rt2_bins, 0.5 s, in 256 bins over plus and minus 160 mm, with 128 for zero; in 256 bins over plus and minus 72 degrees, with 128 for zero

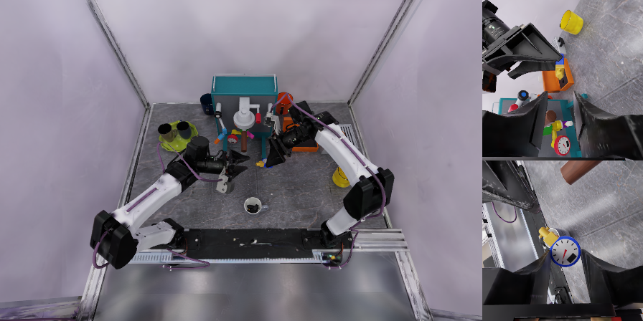R 242 -67 229, -10 79 -61, 79 -31 -53, 45. L 220 22 247, 1 -97 -25, -50 21 -84, 36. Camera -171 29 951, 50 1 -87, 0 -100 -1

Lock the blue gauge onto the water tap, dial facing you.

0 128 128 128 128 128 128 255 129 110 124 128 128 129 144
